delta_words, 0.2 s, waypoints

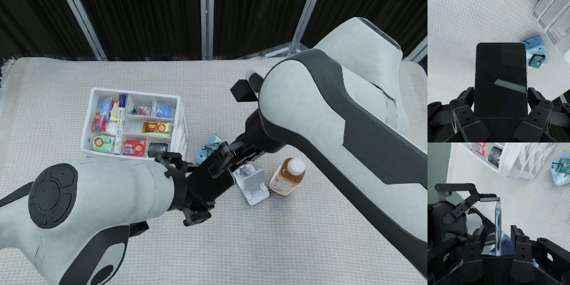R 27 564 168, -54 80 -28, 71 60 36, 35. L -20 618 144, 46 86 23, -45 0 89, 74. Camera 884, 1 93 36, 100 -1 0

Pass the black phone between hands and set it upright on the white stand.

R right 1 up 2 tipaway 0 close 35 L tipaway 0 close 40
